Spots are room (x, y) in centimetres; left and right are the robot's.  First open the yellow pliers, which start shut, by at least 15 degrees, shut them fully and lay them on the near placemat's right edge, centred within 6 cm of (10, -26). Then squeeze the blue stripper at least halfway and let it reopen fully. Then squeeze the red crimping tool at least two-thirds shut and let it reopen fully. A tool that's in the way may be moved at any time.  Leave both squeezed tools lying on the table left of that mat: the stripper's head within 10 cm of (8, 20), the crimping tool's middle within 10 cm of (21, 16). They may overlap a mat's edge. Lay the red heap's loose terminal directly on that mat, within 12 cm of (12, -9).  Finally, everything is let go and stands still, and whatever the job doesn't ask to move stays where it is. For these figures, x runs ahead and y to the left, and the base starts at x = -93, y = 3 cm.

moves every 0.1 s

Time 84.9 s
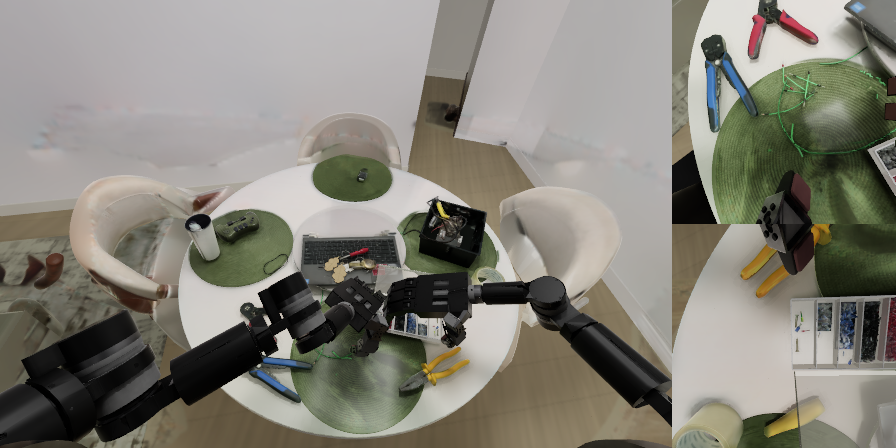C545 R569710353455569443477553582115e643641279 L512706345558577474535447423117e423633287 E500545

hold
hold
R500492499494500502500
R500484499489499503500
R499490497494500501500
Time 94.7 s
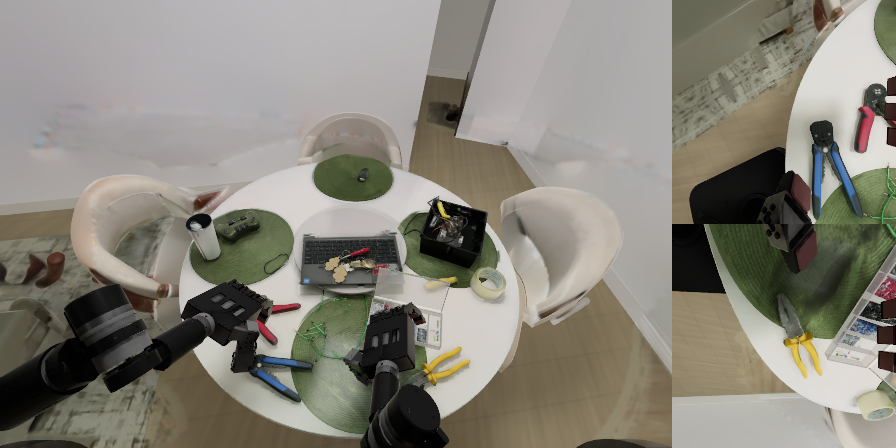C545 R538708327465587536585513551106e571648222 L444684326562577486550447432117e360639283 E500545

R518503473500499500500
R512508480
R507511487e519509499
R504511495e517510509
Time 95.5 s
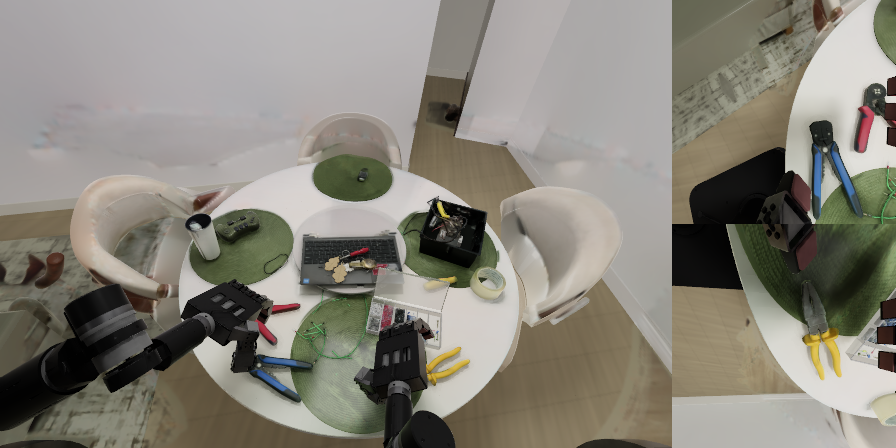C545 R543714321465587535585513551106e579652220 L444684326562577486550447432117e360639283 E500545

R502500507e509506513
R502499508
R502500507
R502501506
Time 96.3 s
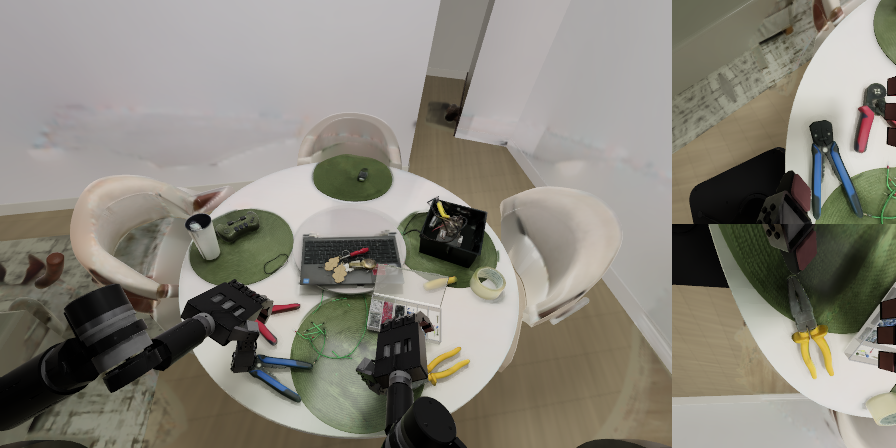C545 R544714326465587535585513551106e583654227 L443684326562577486550447432117e360639283 E500545

hold
hold
hold
R500499499
R501498499500498500500
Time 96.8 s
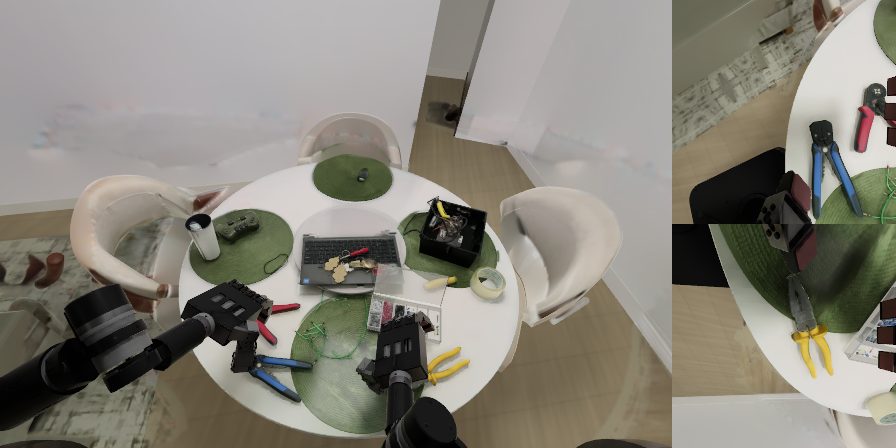C545 R545713326465587535584513552106e584654227 L443684326562577486550447432117e360639283 E500545

R501494498
R501490498500498500500
R493490505e502502509
R487491511e495500518
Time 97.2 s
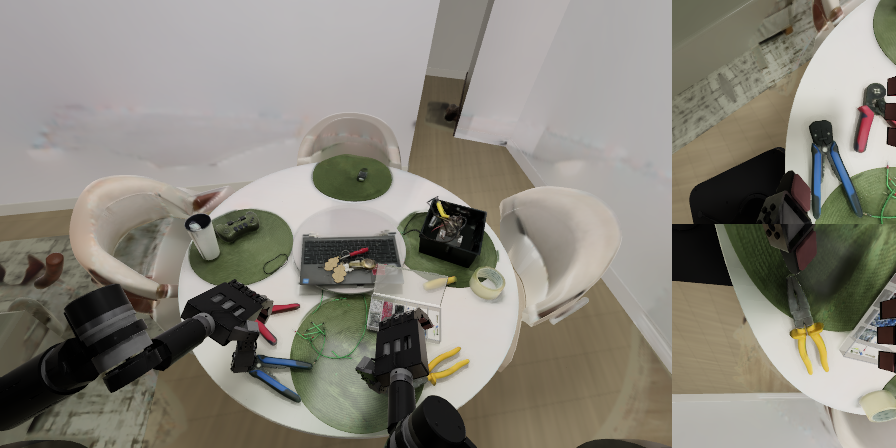C545 R543710327464587534583513554106e584654228 L444684326562577486550447432117e360639283 E500545

R483494518
R481499521
R485503518
R491505513
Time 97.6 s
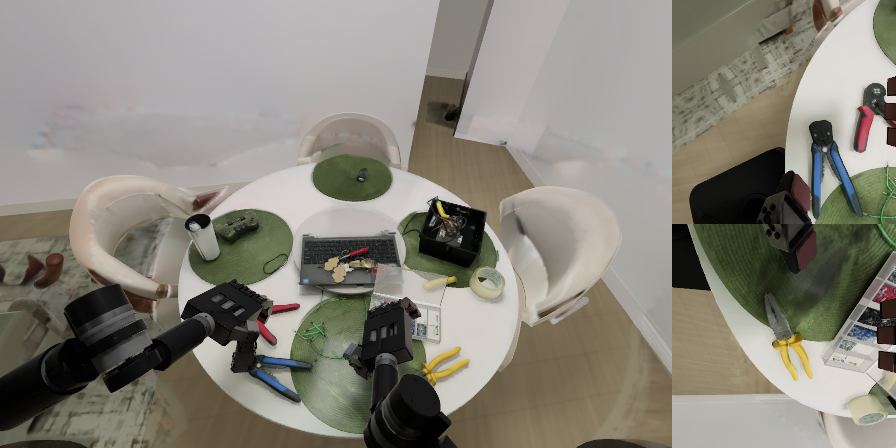C545 R537710334464587534583513554106e579653236 L444684326562577486550447432117e360639283 E500545

R496506507e503501516
R499507503e507503513
R501505502
R500504500
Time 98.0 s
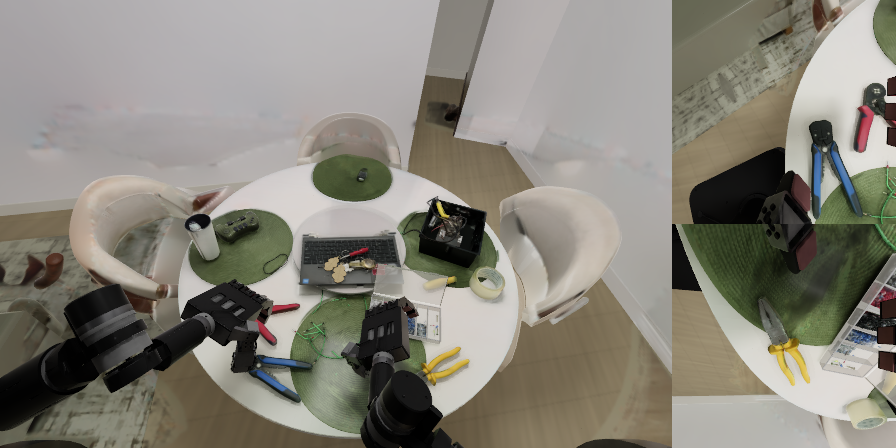C545 R536712335464587534583513554106e580653240 L444684326562577486550447432117e360639283 E500545

R500502500
hold
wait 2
R499501500
R498501500
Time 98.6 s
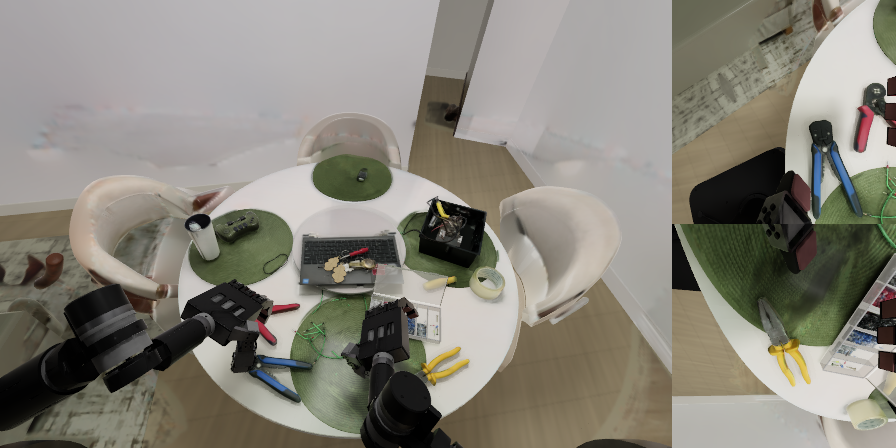C545 R536713335464587534583513554106e580653241 L444684326562577486550447432117e360639283 E500545

R496501501
R495502501
R497502500e503501509
R498502500e505502509
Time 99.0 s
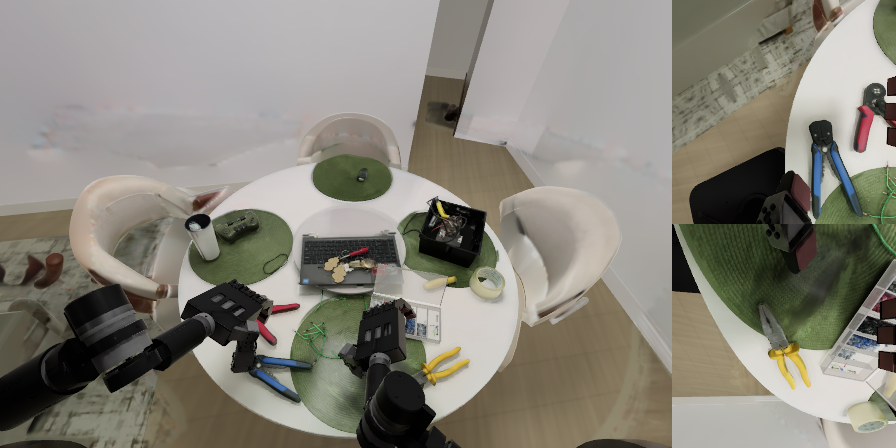C545 R534713335464587534583513554106e580653243 L444684326562577486550447432117e360639283 E500545

R500502502
R500503501
R500502500
hold
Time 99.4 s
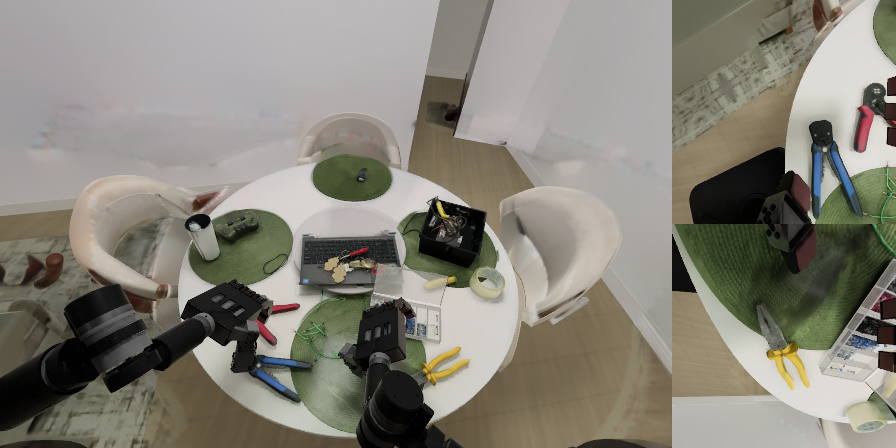C545 R534714336464587534583513554106e580653244 L444684326562577486550447432117e360639283 E500545

hold
Re504501505
Re504501505
hold
hold
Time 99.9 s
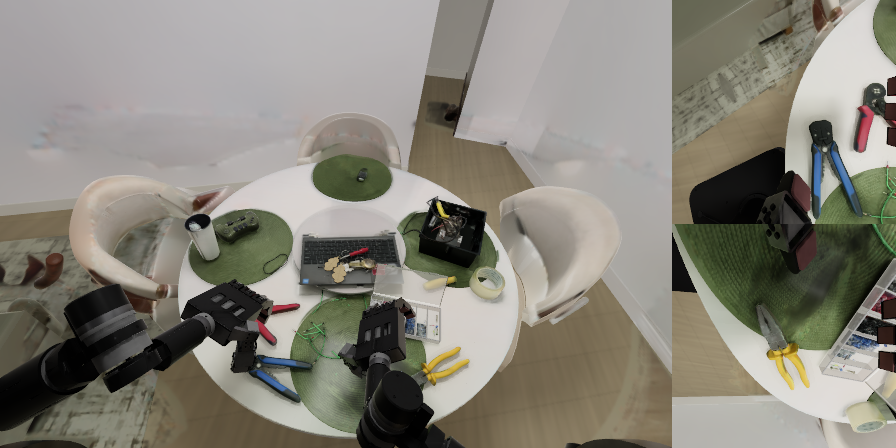C545 R534714336464587534583513554106e581653245 L444684326562577486550447432117e360639283 E500545

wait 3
R500500500
R499499499
R499499498
R499499497
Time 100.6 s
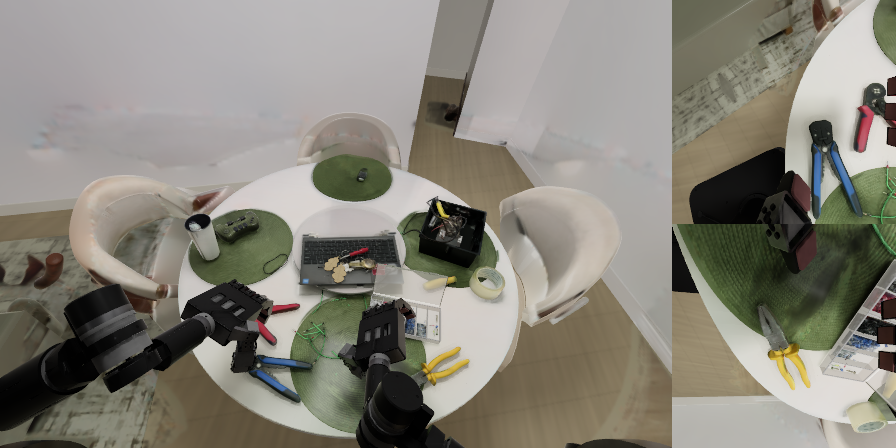C545 R534714335464587534583513554106e581653245 L444684326562577486550447432117e360639283 E500545

R499500496e505502504
R499500496e505502506
R500500498
R500500498
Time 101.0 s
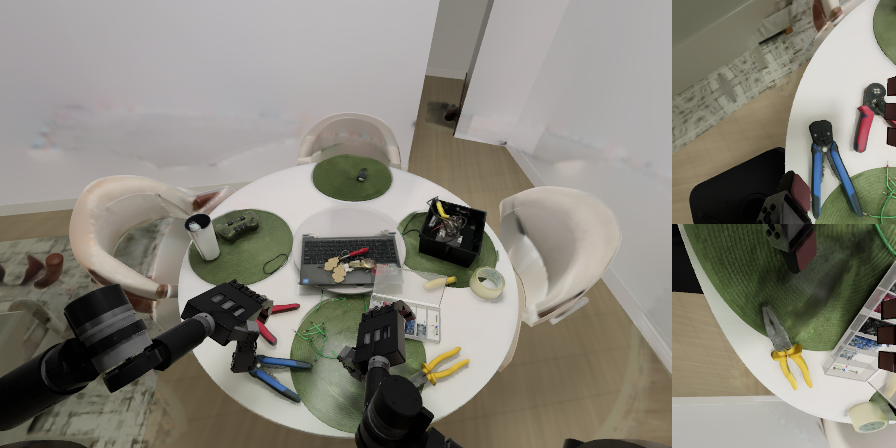C545 R534713334464587534583513554106e582653246 L444684326562577486550447432117e360639283 E500545

R500500498
R499500498
hold
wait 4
R502499499500498500500
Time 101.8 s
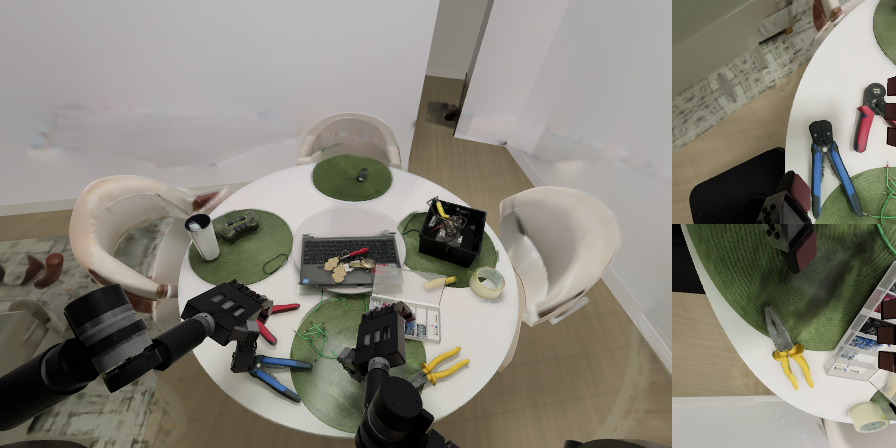C545 R534713333464587534583513555106e582653245 L444684326562577486550447432117e360639283 E500545

R503497498500496500500
R503498498
R501498498
R500498498
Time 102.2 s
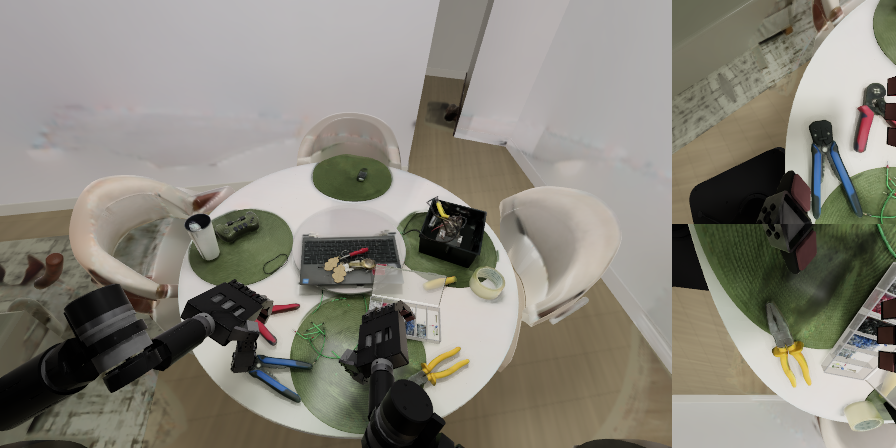C545 R534712332463587533581513557106e585654244 L444684326562577486550447432117e360639283 E500545

hold
hold
hold
R501501501 L509502503500501497500
R501501501500500501500 L518504507500503495500
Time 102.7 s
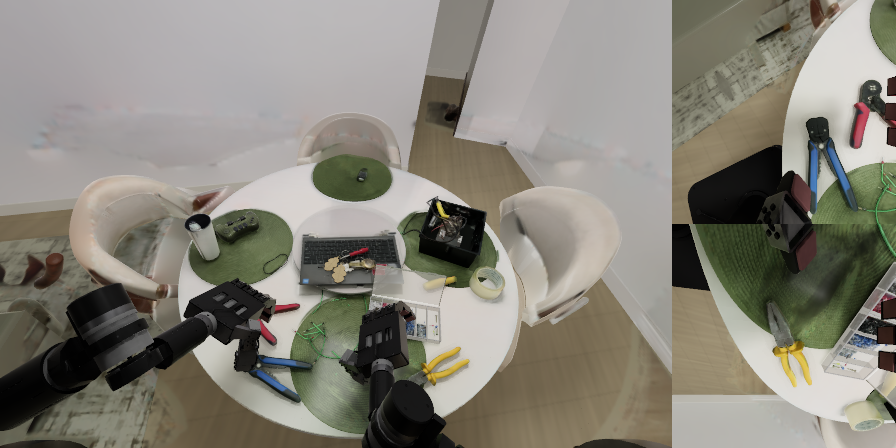C545 R534712332463587533581513557106e586655244 L446684328564575485547446431117e360639283 E500545

R502500501500499502500 L533509513499508492500
R503500501499498502500 L547511518498511488500
R504500501499497503500 L551512520498512487500
R504500502500497503500 L552513520498512487500
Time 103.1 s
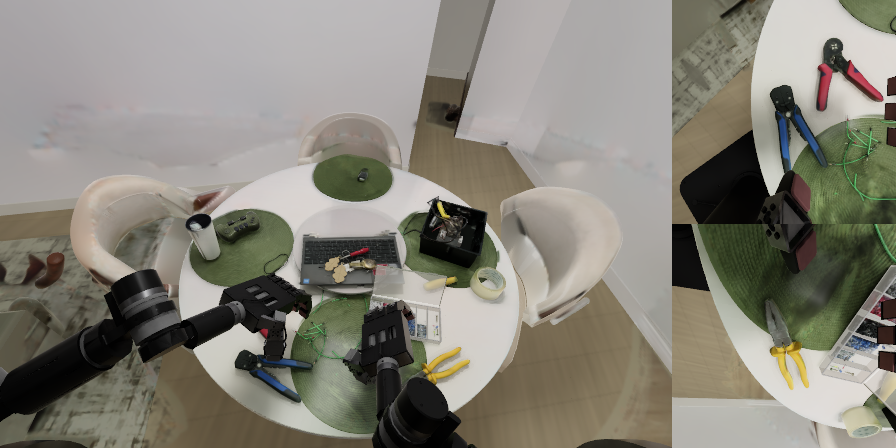C545 R535712332458586531578517560106e590656243 L467689335573562471524437426117e364638286 E500545

R505500502500498503500 L549513518498510489500
R504500502500498503500 L545513516498507491500
R505500502499498503500e515503504 L539513510499504495500
R505500501499498502500e516503505 L534513506
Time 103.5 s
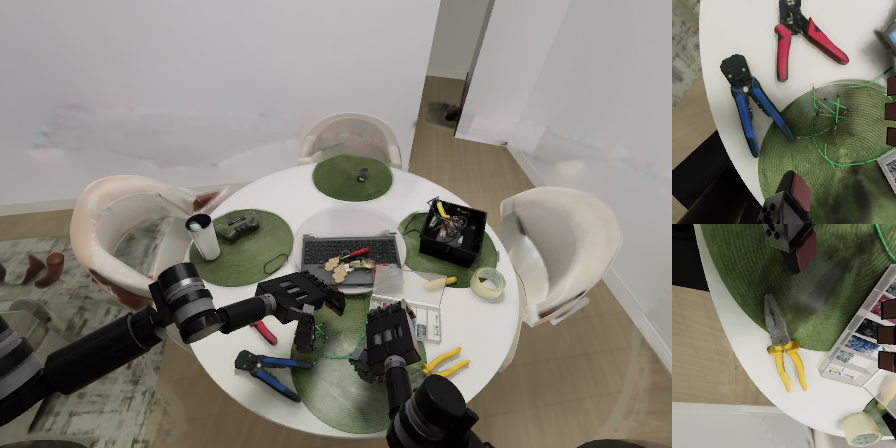C545 R537712333454584528576521562106e595657244 L485694341576554464511434426117e374637291 E500545

R504500502500497502500 L533513505
R503500502500497503500 L533513505
R503500502 L531513504
R503500501 L529513503
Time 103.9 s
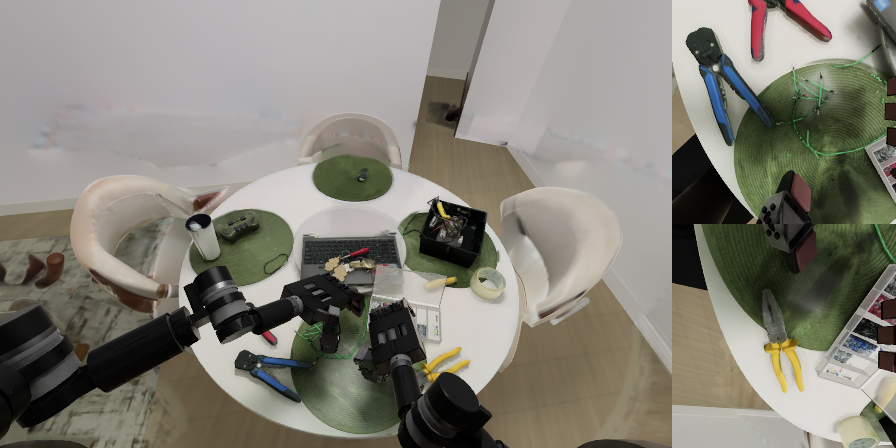C545 R538711334451583527573523564106e600658244 L498700343576554464511434426117e387638293 E500545

L519514502
L509513501
L503512501
L501511500
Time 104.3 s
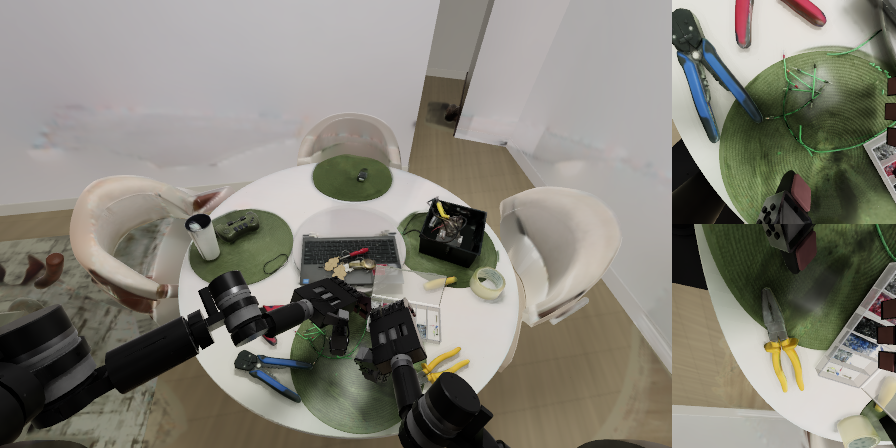C545 R539711334451583527573523564106e600658244 L502705344576554464511434426117e392638292 E500545

L500508499
L500505499
L500504500
L500504500
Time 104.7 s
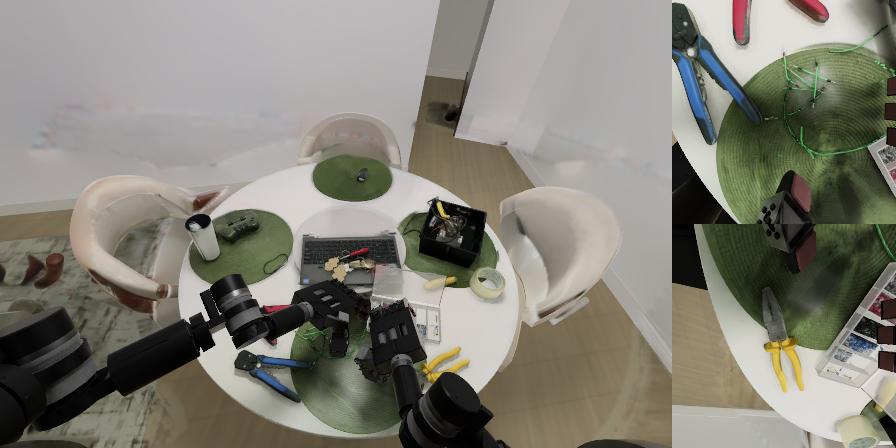C545 R539711334451583527573523564106e600658244 L502707344576554464511434426117e393638292 E500545

L500504500
L500504500
L500504499
L500503499
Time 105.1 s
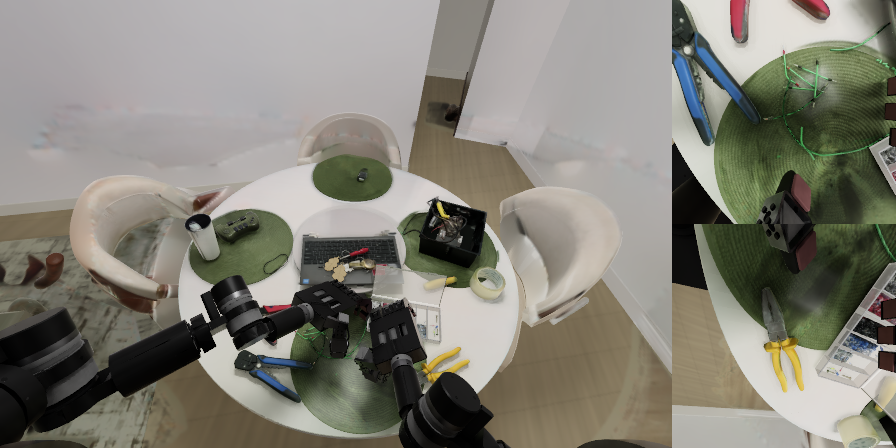C545 R539711334451583527573523564106e600658244 L502709344576554464511434426117e393639291 E500545

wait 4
L500499500
L500498500
L500497500
L501495500
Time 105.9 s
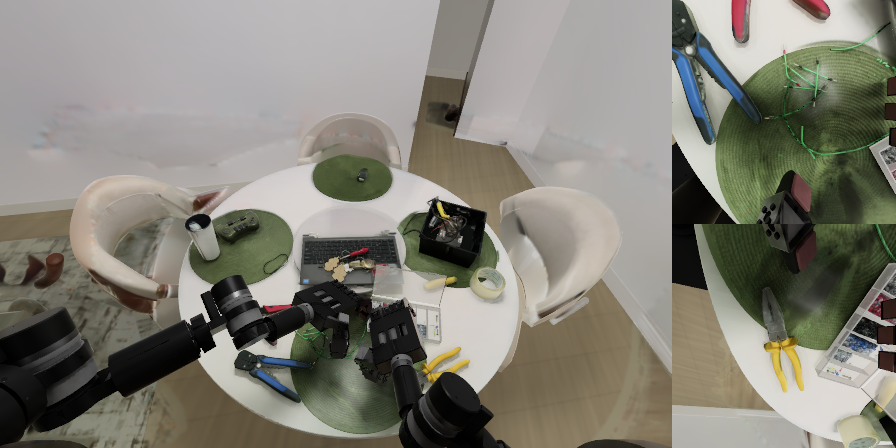C545 R539711334451583527573523564106e600658244 L502708344576554463511434426117e393639291 E500545

R500501501 L502496500
L503498500
R500502500 L503500500
R500503500 L503502500
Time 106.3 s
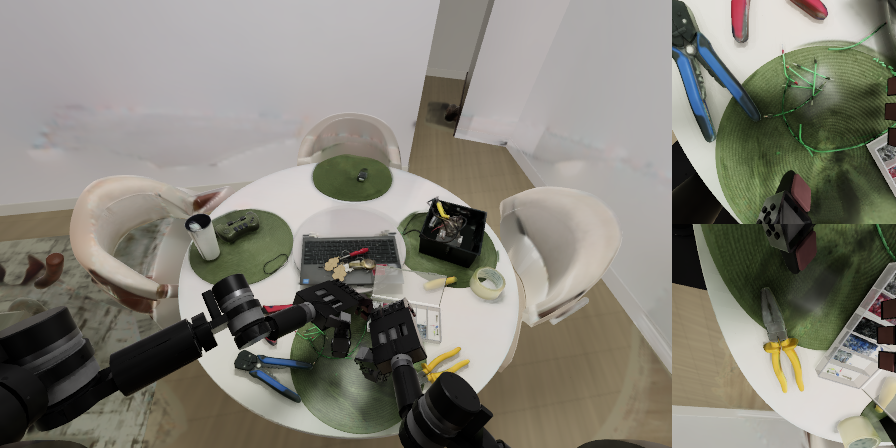C545 R539712334451583527573523564106e600658244 L503707344576554464511434426117e394638292 E500545

R500503500 L502503500
R500503500 L500503500
R500503500 L500503500
R500502500 L500504500
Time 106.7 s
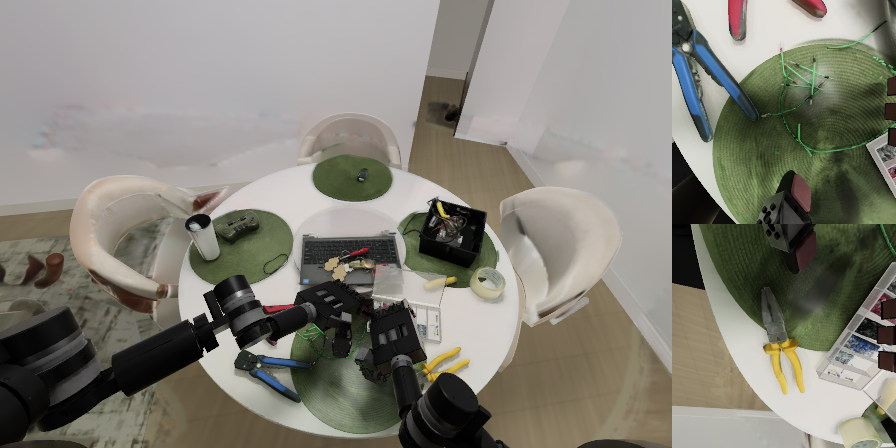C545 R539713334451583527573523564106e600658244 L504708344576553464511434426117e394638292 E500545

L500504500
L500503500
hold
hold
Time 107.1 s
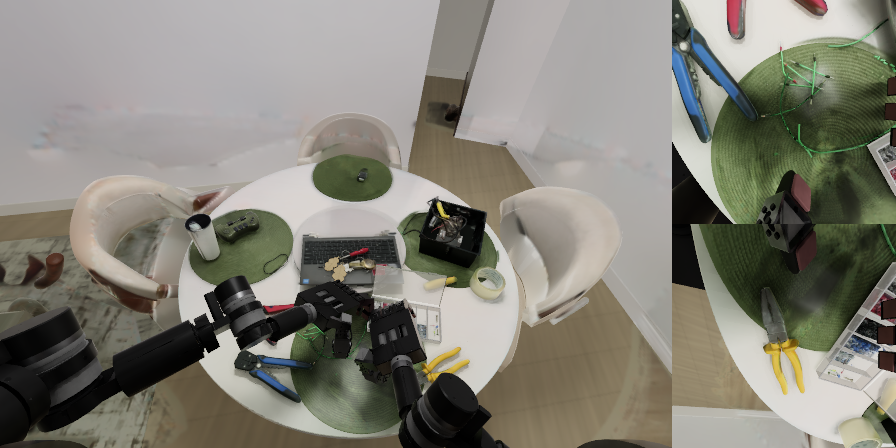C545 R539713334451583527573523564106e600658244 L504709344576553464511434426117e395638291 E500545

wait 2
R499501499
R499501498
R500501497
R501501496
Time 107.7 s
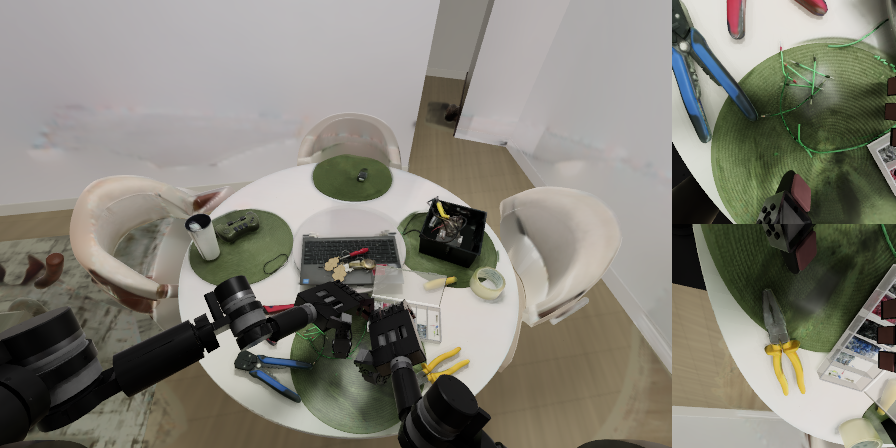C545 R538713333451583527573523564106e600658244 L504709344576553464511434426117e395638291 E500545

R501501496
R501501497
R500501498
hold
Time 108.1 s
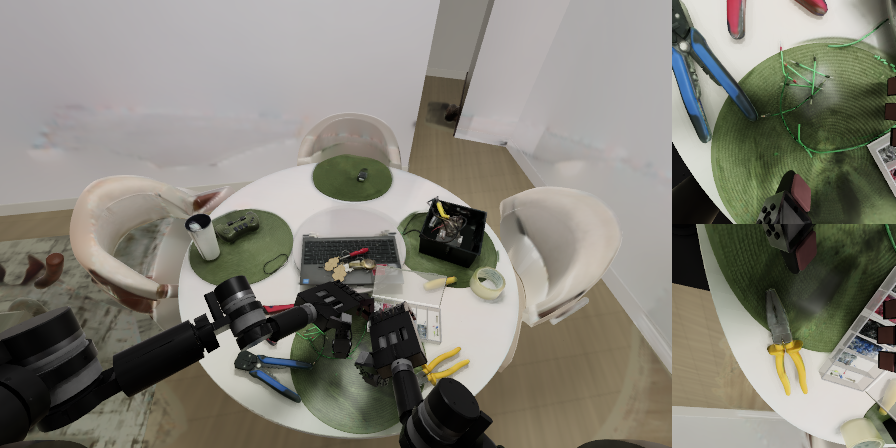C545 R539713332451583527573523564106e600658243 L504709344576553464511434426117e395638291 E500545

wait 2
R500499499
R500499499
R500499499
R500498498
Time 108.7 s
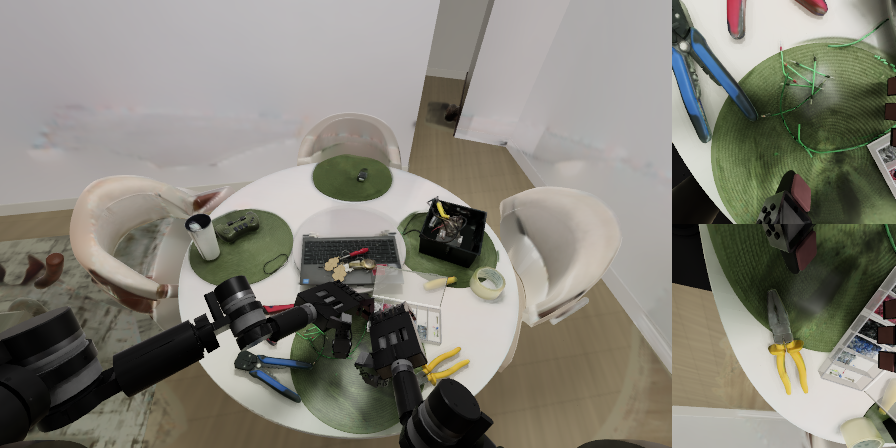C545 R539713331451583527573523564106e600658243 L504709344576553464511434426117e395638291 E500545

hold
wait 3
R500500501
R500499501
R500496502500501501500
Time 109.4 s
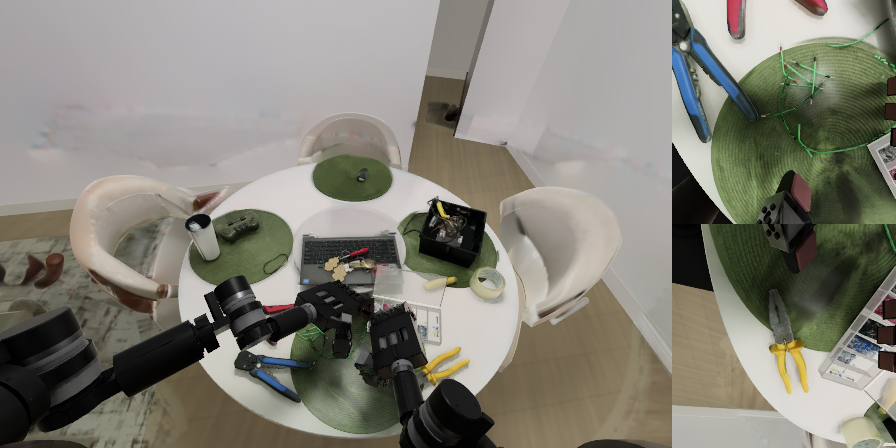C545 R539712331451583527573523564106e600658242 L504709344576553464511434426117e395638291 E500545

R499493502
R502491498
R505491494
R512496487
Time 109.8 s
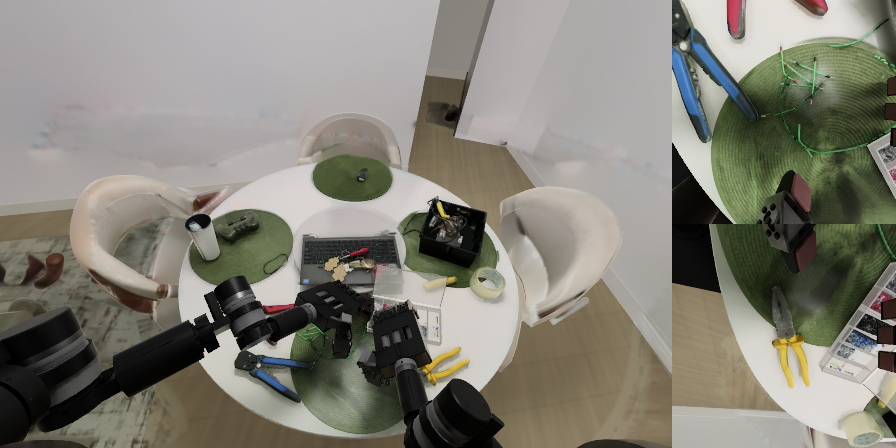C545 R540708330450582527574523564106e602658241 L504709344576553464511434426117e395638291 E500545

R516499481
R515503482
R512505485
R506509492
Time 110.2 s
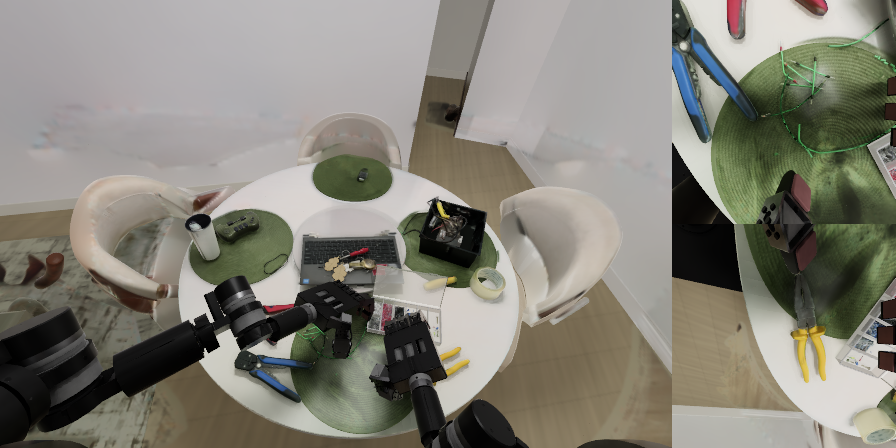C545 R546710323450582527574523563106e608659235 L504709344576553464511434426117e395638291 E500545

R502513497
R501510499
R500507500
R500504500
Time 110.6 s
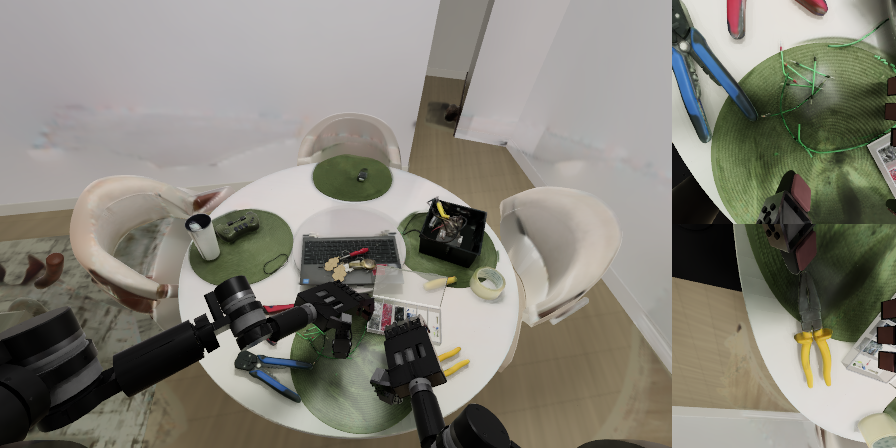C545 R546713322450582527574523563106e608659234 L504709344576553464511434426117e395638291 E500545

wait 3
R500500502
R500500503
R501500504 L500500501
R501500505
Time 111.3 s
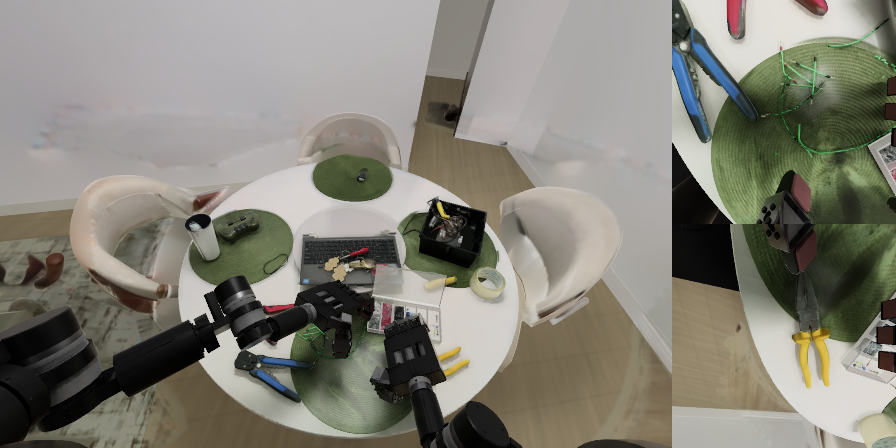C545 R546713324450582527574523564106e608659235 L504709344576553464511434426117e395638292 E500545

R501500505 L500501502
R501501505 L500501503
R501501504 L500500503
R501500503 L500500503
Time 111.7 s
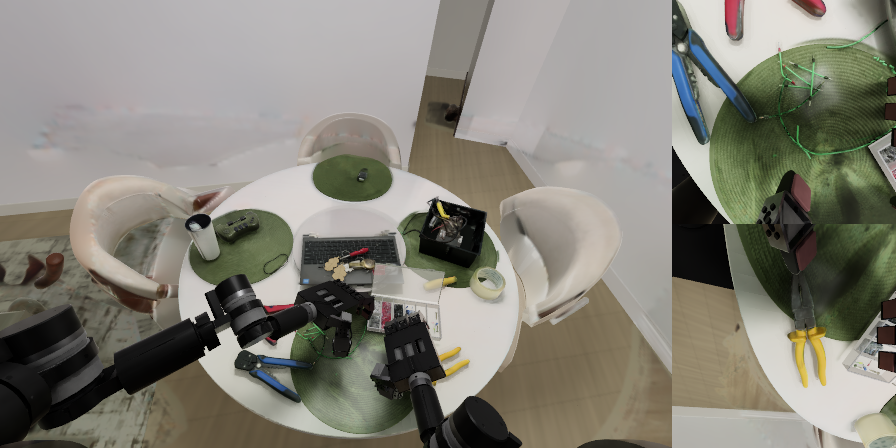C545 R547713325450582527574523564106e608659236 L504709345576553463511434426117e395638292 E500545

hold
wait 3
R501500500
R502499499500498500500
R503494498500496500500
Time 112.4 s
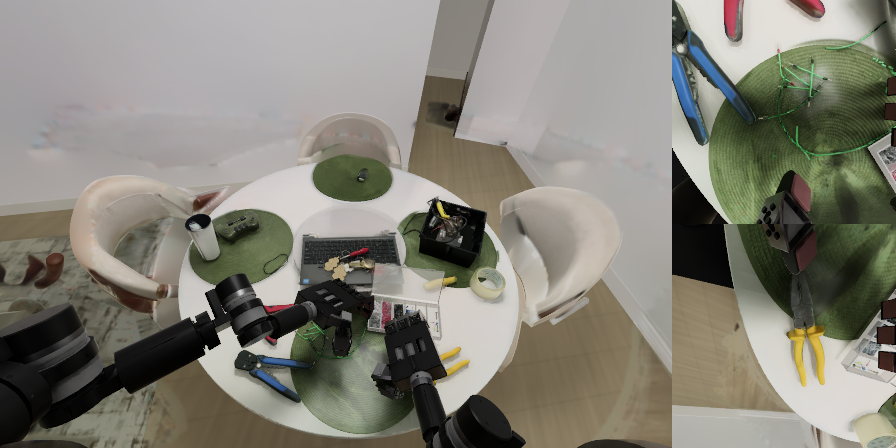C545 R547713325450582526572523565106e610659237 L504709345576554464511434426117e395638292 E500545

R504490498500496500500
R503482499
R502475500
R502477502500497500500
